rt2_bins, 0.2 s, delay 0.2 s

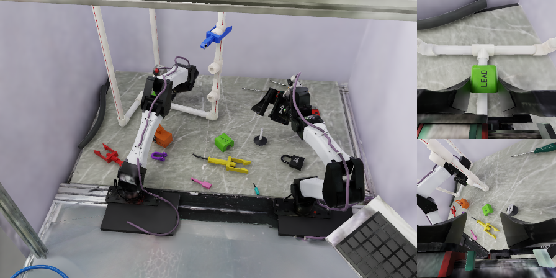R 273 -151 226, 77 54 -35, 27 -77 -58, 87. L 520 303 44, 24 85 -46, 96 -27 2, 58. Camera -740 -45 1165, 67 7 -74, 9 -100 -1

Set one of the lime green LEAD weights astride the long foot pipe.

0 128 128 128 128 128 128 0 129 128 129 128 127 128 205
